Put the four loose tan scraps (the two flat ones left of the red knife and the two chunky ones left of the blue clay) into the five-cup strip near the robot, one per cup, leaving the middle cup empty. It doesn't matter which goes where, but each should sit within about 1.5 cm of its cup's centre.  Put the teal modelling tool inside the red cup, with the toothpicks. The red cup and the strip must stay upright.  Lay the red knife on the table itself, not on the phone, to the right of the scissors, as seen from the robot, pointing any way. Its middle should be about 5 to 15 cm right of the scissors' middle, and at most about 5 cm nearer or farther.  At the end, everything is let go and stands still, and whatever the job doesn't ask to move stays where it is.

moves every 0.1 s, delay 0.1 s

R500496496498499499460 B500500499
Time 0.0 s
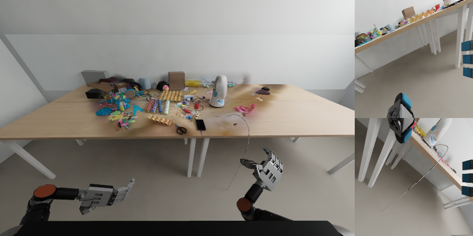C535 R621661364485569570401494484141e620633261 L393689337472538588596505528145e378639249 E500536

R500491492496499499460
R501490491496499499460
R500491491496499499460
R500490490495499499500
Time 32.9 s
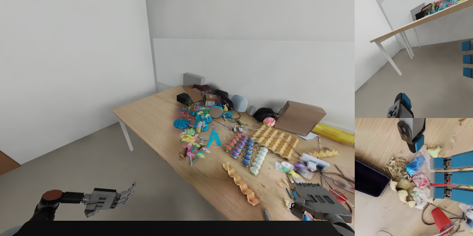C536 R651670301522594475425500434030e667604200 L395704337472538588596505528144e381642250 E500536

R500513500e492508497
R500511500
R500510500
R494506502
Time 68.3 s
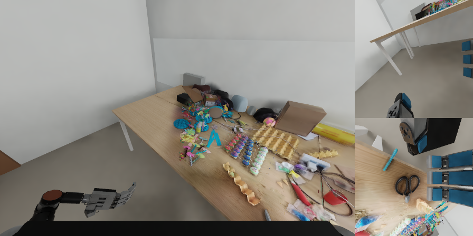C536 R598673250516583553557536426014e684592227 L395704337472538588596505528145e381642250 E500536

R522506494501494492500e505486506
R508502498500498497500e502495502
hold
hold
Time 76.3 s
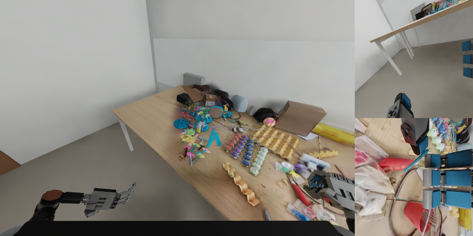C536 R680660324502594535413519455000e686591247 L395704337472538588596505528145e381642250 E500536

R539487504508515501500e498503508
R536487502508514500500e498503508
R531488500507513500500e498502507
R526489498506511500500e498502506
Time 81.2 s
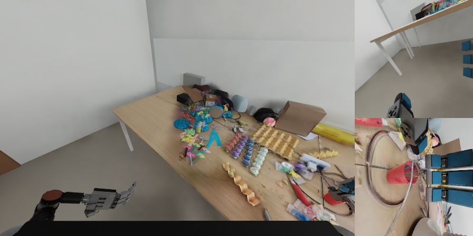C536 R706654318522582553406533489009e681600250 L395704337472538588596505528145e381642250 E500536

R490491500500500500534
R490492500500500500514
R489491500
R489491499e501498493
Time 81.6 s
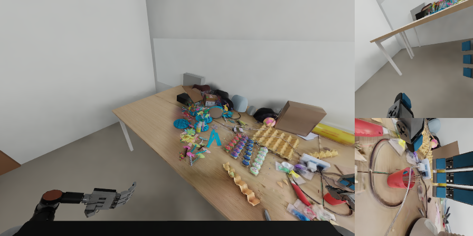C536 R702651318523582553406533489041e682598249 L395704337472538588596505528145e381642250 E500536

R489491499e501499492
R489492499
R493494500
R498498500
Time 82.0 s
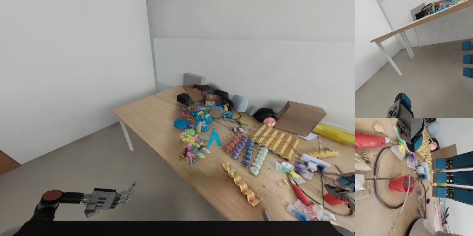C536 R698647318523582553406533489041e683597247 L395704337472538588596505528145e381642250 E500536

hold
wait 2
R500500501500501500500e499501501
R500501504500503500500e498503503
R500502508499506500500e496506506
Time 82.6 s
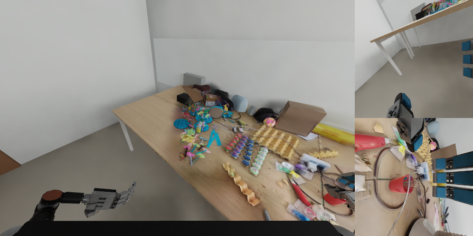C536 R698647318523582552406533490041e683597248 L395704337472538588596505528145e381642250 E500536

R499503512497510501500e494508508
R497504514496512502500e493510510
R496506513495512503500e491511511
R494509513493513505500e490513512
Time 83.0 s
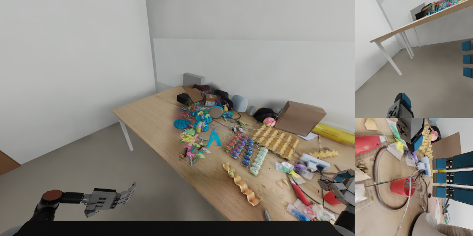C536 R698649323530585543405532503041e680601251 L395704337472538588596505528145e381642250 E500536

R491511512491514506500e488514513
R487513509489514508500e486514514
R483514507488513510500e486514514
R480514505487511511500e485514513
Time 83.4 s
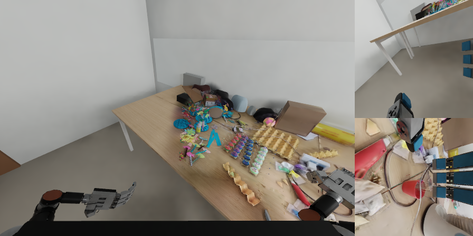C536 R694654327529593522405525519041e675607257 L395704337472538588596505528145e381642250 E500536

R477515503486509511500e485513512
R476514501486507511500e486512512
R475512500487505511500e487510510
R476510500489503511500e488509508
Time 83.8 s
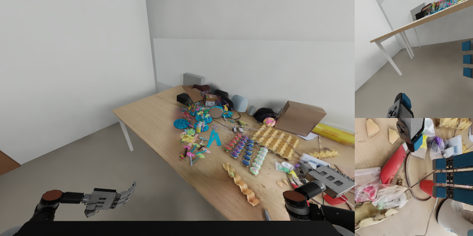C536 R684661327515599497405515527041e669612262 L395704337472538588596505528145e381642250 E500536

R479508500491502509500e490508507
R484506499493501507500e492506506
R491503499496501504500e495503503
R497501500e498501502
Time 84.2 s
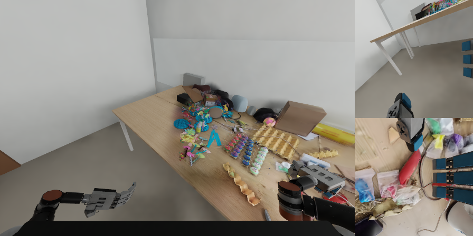C536 R677664327503599484404507528041e665615264 L395704337472538588596505528145e381642250 E500536

hold
hold
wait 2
R501505497
R502511495500500499500
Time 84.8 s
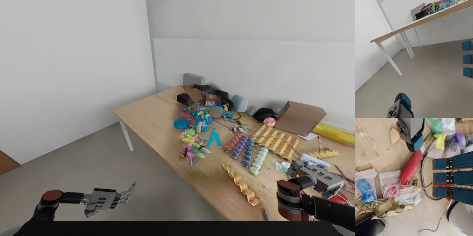C536 R676664327502599483404507528041e665615264 L395704336472538588596505528145e381642250 E500536

R502513494
R502513494500499499500
R503512494
R503512494500500498500
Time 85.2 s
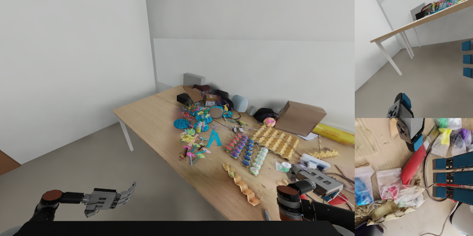C536 R677669324503599484404508528041e664617262 L395704337472538588596505528145e381642250 E500536

R502508496
R500509498
R500513499
R500514499
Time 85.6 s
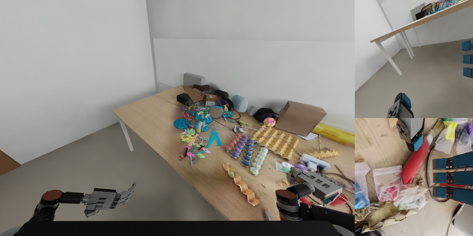C536 R678674323505599484404509528041e663618261 L395704337472538588596505528145e381642250 E500536

R500509499
R500505500499500500488e496505496
R500504500499500500488e496505496
R500503499500500500474
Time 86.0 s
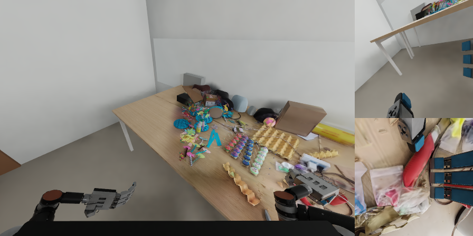C535 R678677323505599484404510528028e662620260 L395704337472538588596505528145e381642250 E500536

R500500500500500500472 B500500500
R500500500
hold
hold
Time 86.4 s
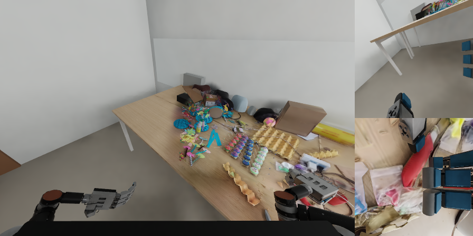C535 R678677323505599484404510528000e662620260 L395704337472538588596505528145e381642250 E500536

hold
R500494500
R500488500
R500489500
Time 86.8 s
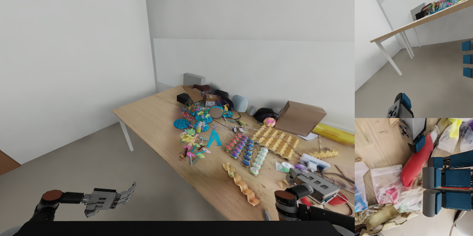C535 R678675323505599484404510528000e662619260 L395704337472538588596505528145e381642250 E500536

R500489500
R500487500
R500486501
R500486501
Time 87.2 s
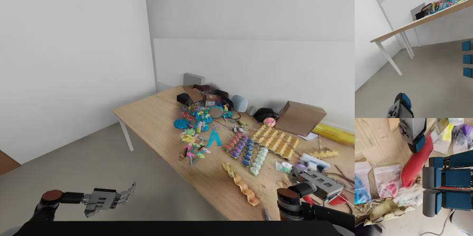C536 R678670323505599484404510528000e664618260 L395704337472538588596505528145e381642250 E500536

R500488500
R500488500
R500487501e500501497
R500487501e500502497
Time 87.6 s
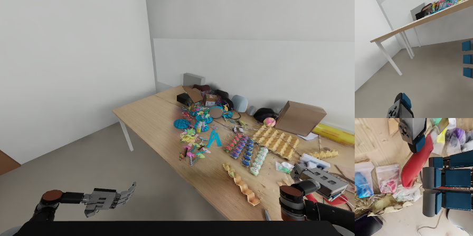C536 R678664323505599484404510528000e665616260 L395704337472538588596505528145e381642250 E500536

R500488499
R500489500
R500494500
hold
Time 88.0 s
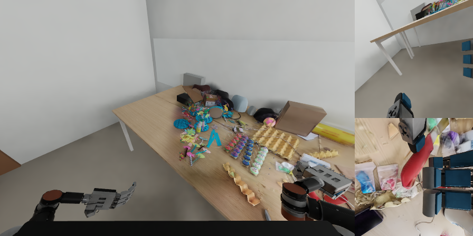C536 R678659323505599484404510528000e666616260 L395704337472538588596505528145e381642250 E500536

hold
hold
R498501500e498502500
R490505498501499500500e493507497
R480509494501497500500e487514493
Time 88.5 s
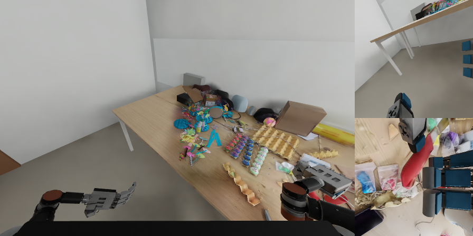C536 R677659323505599484404510527000e665617259 L395704337472538588596505528145e381642250 E500536

R472513490501496500500e482520488
R465516484501497501500e476524483
R460518477501497502500e470526477
R458518470502498502500e466527470
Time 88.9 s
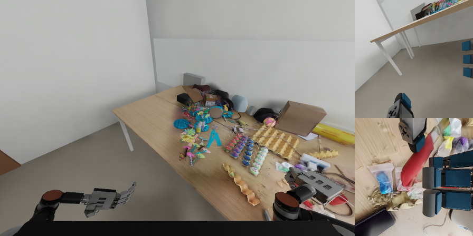C536 R664665318506599487403509523000e656626253 L395704336472538588596505528145e381642250 E500536

R458516463502501502500e462525464
R459513456501503503500e459521460
R462510450500504503500e458516455
R465506446499506502500e457510453
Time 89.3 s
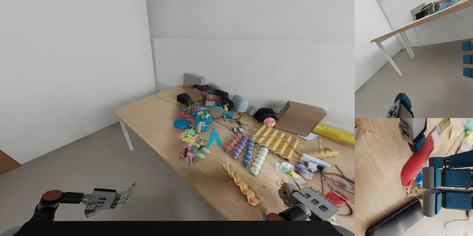C536 R647670301503599490403505525000e640635238 L395704336472538588596505528145e381642250 E500536

R469502444498507501500e457504454
R473498446498508500500e459498456
R478495448497508499500e462494460
R481494454496508499500e467491466
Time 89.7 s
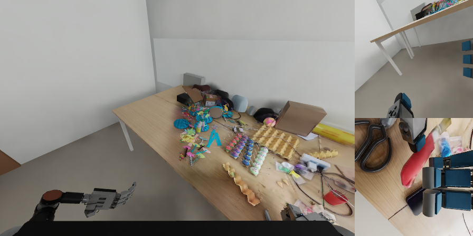C536 R635670278502599488406506535000e623637219 L395704336472538588596505528145e381642250 E500536

R486493462497507499500e473491473
R490494471498505499500e480491480
R494496483498503499500e488495488
R497499494e495498497
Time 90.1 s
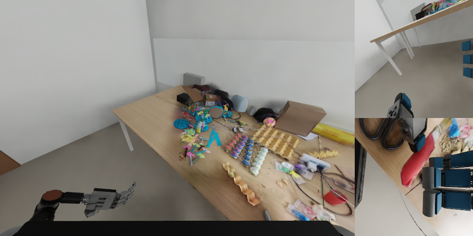C536 R630667264503599484410509543000e612633208 L395704336472538588596505528145e381642250 E500536

hold
hold
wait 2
R500506500
R500512500
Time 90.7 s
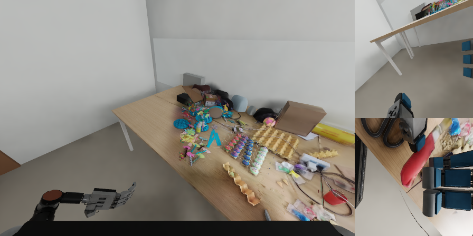C536 R629667263503599483410510543000e611633207 L395704336472538588596505528145e381642250 E500536

R501513499e490495490
R501513499e488494489
R500513498
R500513499
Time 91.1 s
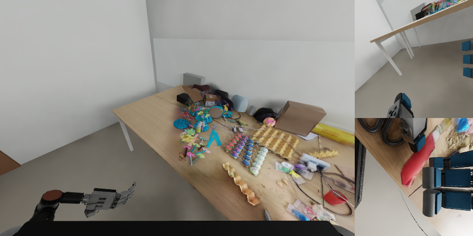C536 R629673263503599483410510543000e608632205 L395704336472538588596505528145e381642250 E500536

R500512500
R500507500
R500502500e495498496
Re496497496
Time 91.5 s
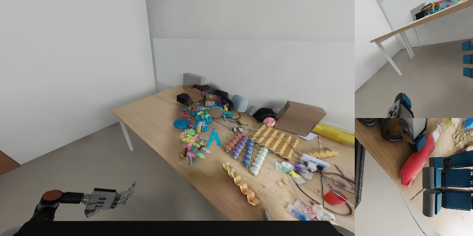C536 R629677263503599483410510543000e608632205 L395704336472538588596505528145e381642250 E500536

R500500499500500501534
R500500500500500501534
R500500500500500500518
hold
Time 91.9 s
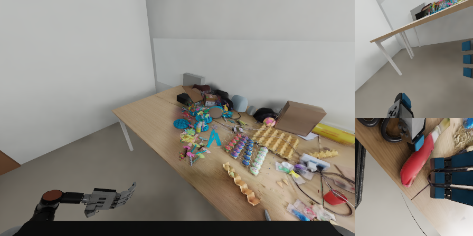C536 R629677263502599483410509543032e607631204 L395704336472538588596505528145e381642250 E500536

hold
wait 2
R500494500
R500488500
R500487500
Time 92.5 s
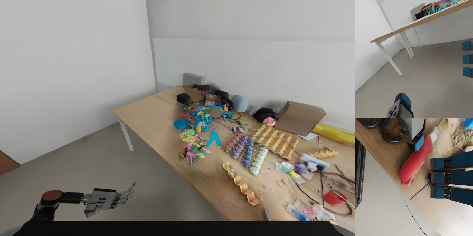C536 R629675263502599483410509543032e607631204 L395704336472538588596505528145e381642250 E500536

R500487500
R500486500
R500486500
R500487500e494497496
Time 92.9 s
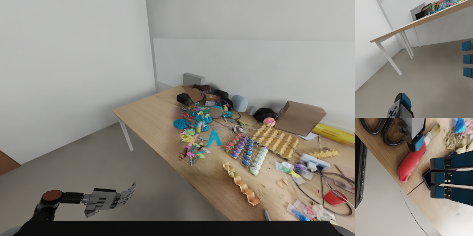C536 R629669263502599483410509543032e607631203 L395704336472538588596505528145e381642250 E500536

R500488500e493497495
R500495499
hold
hold
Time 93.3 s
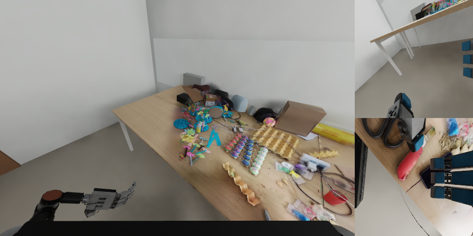C536 R629665263502599483410509543032e606630202 L395704336472538588596505528145e381642250 E500536

hold
R501500503501499499500e502501501
R506499512503496498500e509502502
R512498524506491497500e520504503
R517496535509487496500e530504504
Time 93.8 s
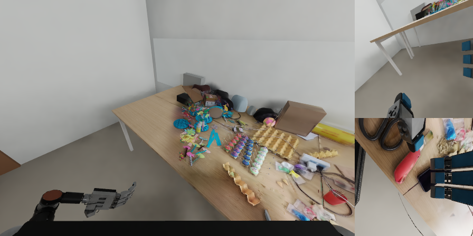C536 R631665267505599487408510539033e609631203 L395704336472538588596505528145e381642250 E500536

R519494543511483494500e539503506
R518492549512480493500e546501509
R516491553512476494500e552498511
R513490553511474494500e558493512
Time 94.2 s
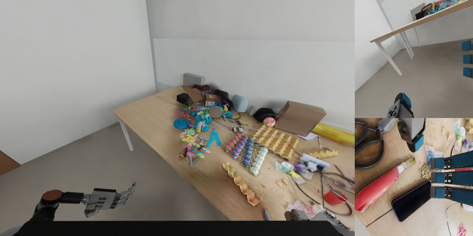C536 R638663287513599507402512514033e626631206 L395704336472538588596505528145e381642250 E500536

R508490551509473493500e559488515
R504491547507471494500e560481517
R502495540503471495500e561474518
R502499531500473495500e556469518
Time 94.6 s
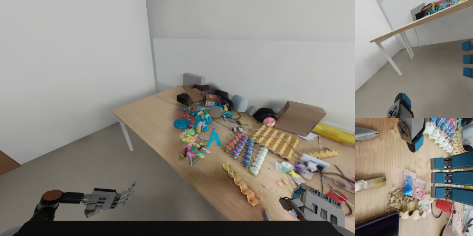C536 R640659308513596526406520474033e651625212 L395704337472538588596505528145e381642250 E500536

R503502524497474496500e553463518
R507506515494476496500e548458518
R510508507492480496500e541457516
R515510501490483496500e534456515
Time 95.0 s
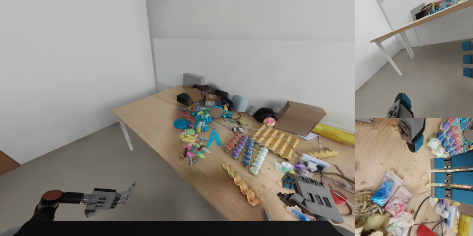C536 R641661317507597524423520439033e673609220 L395704337472538588596505528145e381642250 E500536

R519510497489486497500e528456513
R521508494490490497500e522460511
R521506492491493497500e516465509
R519504492491495497500e512470507
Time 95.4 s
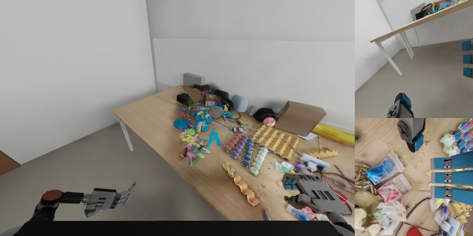C536 R649666315507599510437512423033e684592225 L395704337472538588596505528145e381642250 E500536

R515502494494496498500e508477504
R509501497497498499500e504487502
R504501499e501495501
hold
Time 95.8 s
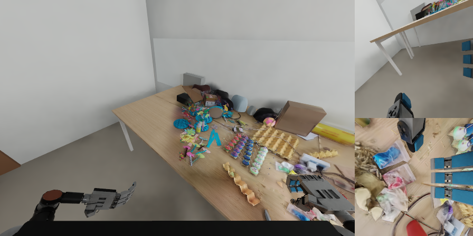C536 R654667313509600502441507420033e687583227 L395704337472538588596505528145e381642250 E500536

hold
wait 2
R500499502e500500501
R498497507503497501500e500501502
R496495513506494501500e500503504
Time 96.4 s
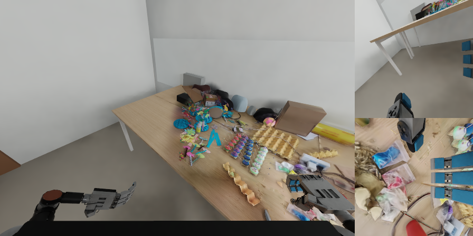C536 R654666314509600503442508419033e687583228 L395704337472538588596505528145e381642250 E500536

R496493518507492501500e500504506
R494492521508489501500e500505508
R494493522508487501500e499506510
R495494521508486501500e499506512
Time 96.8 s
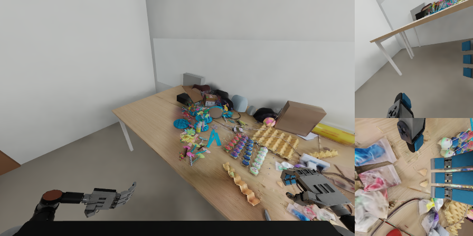C536 R651664322504599515454515413033e687585231 L395704337472538588596505528145e381642250 E500536

R497496520506486500500e499506514
R501499518503485499500e499505514
R506502515502485498500e499504515
R511505513500487497500e499504515
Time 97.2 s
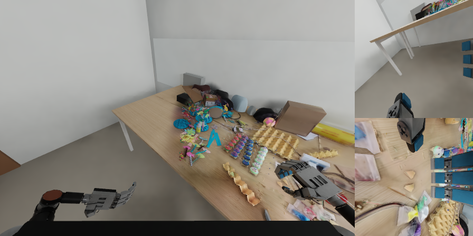C536 R650663329499598522475521406033e687587236 L395704337472538588596505528145e381642250 E500536

R515506512497489496500e499502514
R520506510496491496500e500500514
R523505508495493496500e499500513
R522504507495496496500e500499510
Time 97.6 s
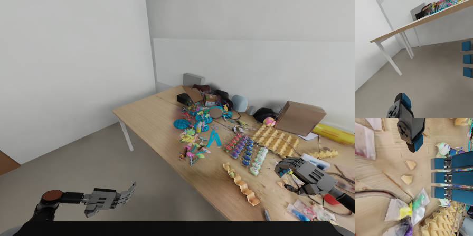C536 R656666333500599516491516402033e686588242 L395704337472538588596505528145e381642250 E500536

R521503506495497496500e500499509
R516502503496498497500e500499507
R509500503e500500504
R504500501e500500502
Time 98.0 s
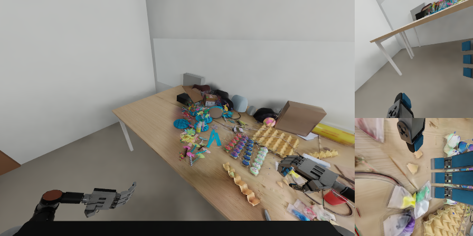C535 R664667335504599510496510401033e686588246 L395704337472538588596505528145e381642250 E500536

hold
hold
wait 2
R502506501
R504511503
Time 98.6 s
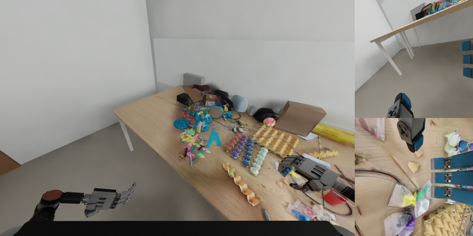C535 R665668335504599510496510401033e686589246 L395704337472538588596505528145e381642250 E500536

R505513503
R505513503499501500500
R504513503
R504512503
